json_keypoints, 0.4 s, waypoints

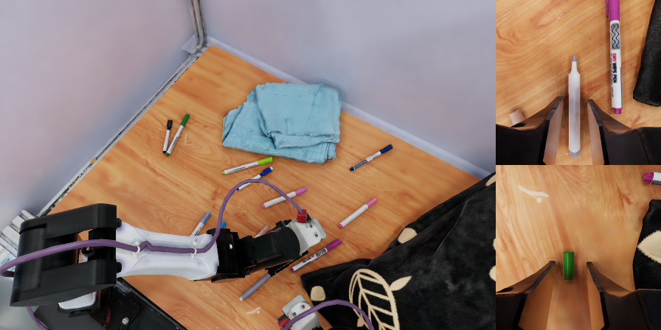R 173 -89 19, 24 67 -71, 94 -34 0, 33. L 310 9 18, 60 -36 -72, -52 -86 0, 30. Camera 148 2 772, 36 24 -90, 54 -84 -1
{"right": {"points": [144.2, -169.5, 103.2, 148.3, -80.5, 18.7, 197.8, -98.5, 18.5]}, "left": {"points": [238.7, 52.0, 104.4, 297.6, -12.5, 18.5, 323.3, 30.1, 18.5]}}

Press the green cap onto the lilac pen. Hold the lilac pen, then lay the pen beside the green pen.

{"right": {"points": [143.3, -170.6, 102.4, 161.5, -88.2, 16.5, 180.3, -94.9, 16.4]}, "left": {"points": [238.7, 52.2, 104.9, 305.5, 1.3, 18.6, 315.8, 18.4, 18.7]}}
